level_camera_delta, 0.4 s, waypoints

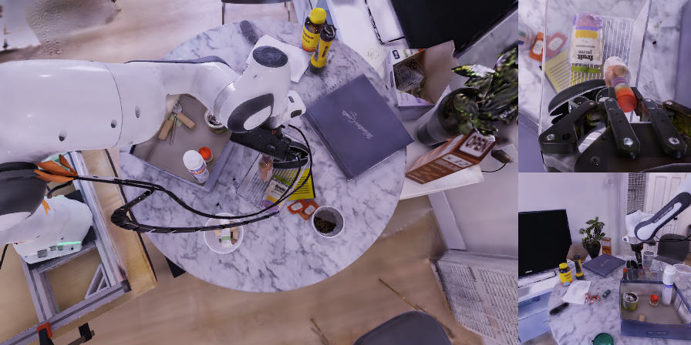R 27 782 244, 1 97 -25, -91 11 40, 25. Camera 942, 0 98 22, 100 0 0

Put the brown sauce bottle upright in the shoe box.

R499488487504500500475
